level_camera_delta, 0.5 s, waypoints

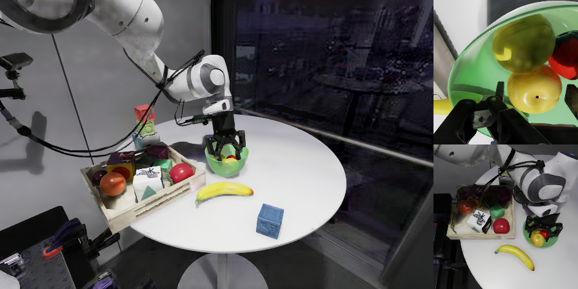R 41 406 630, 16 93 -34, 89 2 45, 66. Camera 457, 0 47 88, 100 1 0

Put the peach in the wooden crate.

R502514495499501498501
